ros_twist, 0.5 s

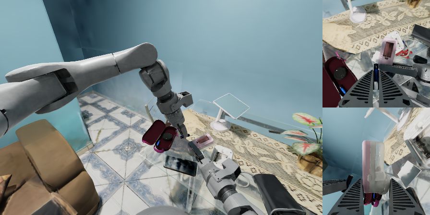R 335 -144 100, 95 22 -21, -10 -42 -90, 74. L 356 -92 181, 14 -39 -91, -91 -41 4, 12. Base. Camera -119 24 604, 87 -1 -50, -1 -100 1

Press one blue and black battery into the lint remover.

right_twist: {linear: {x: 0.000, y: 0.000, z: 0.000}, angular: {x: 0.00, y: 0.00, z: 0.00}}
right_gripper: {position: 0.040}
left_twist: {linear: {x: -0.035, y: -0.033, z: 0.013}, angular: {x: 0.06, y: -0.02, z: -0.23}}
left_gripper: {position: 0.000}
cmd_vel: {linear: {x: 0.000, y: 0.000}, angular: {z: 0.000}}
